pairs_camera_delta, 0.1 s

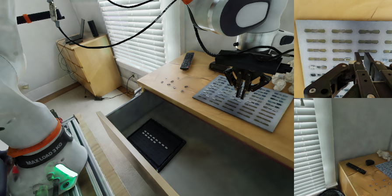R 332 -14 507, 18 79 59, -65 -35 68, 12. Camera 407, -16 -78 -60

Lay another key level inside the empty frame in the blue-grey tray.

position x=+21 y=+6 z=+6 rotation rx=+1.0 ry=-1.0 rz=+1.1 grip=+1
